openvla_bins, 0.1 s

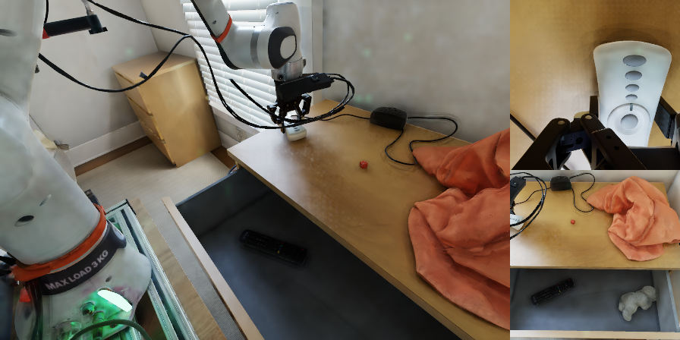R 119 -140 820, 16 77 61, -94 31 -15, 56. Camera 432, -16 -77 -61

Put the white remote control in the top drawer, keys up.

127 121 123 128 128 128 44
